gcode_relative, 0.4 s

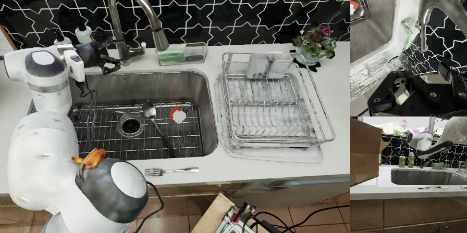R 686 -359 184, -22 -92 -32, 71 -38 60, 60. Camera 154 -13 741, 33 -40 -86, -76 -65 1

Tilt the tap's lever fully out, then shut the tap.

G91 G1 X0.0 Y0.0 Z0.0 A0.0 B0.0 C0.0 S60.0
